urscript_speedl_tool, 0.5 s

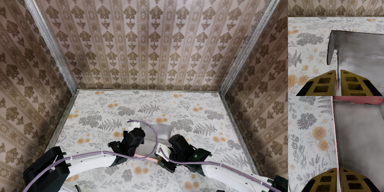R 79 766 264, -59 79 19, 37 5 93, 2. L -37 713 416, 16 47 87, 99 -9 -13, 2. Camera 856, 0 74 67, 100 0 0

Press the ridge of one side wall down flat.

speedl(in_tool([0.026, -0.034, -0.012, -0.11, 0.05, 0.24]), a=5) # right
rq_move(255) # right
speedl(in_tool([0.013, 0.034, -0.011, -0.13, 0.02, -0.02]), a=5) # left
rq_move(255) # left
